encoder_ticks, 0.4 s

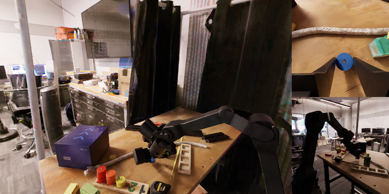R joints 3 108 76 -28 22 32, 459 -40 36, 49 -35 -80, -58 -82 0, 34. Camera 158 447 480, 54 -80 -25, -83 -56 -1
2082,3274,2918,1727,2297,2416,34

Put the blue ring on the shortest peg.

2082,3263,2940,1696,2297,2416,30
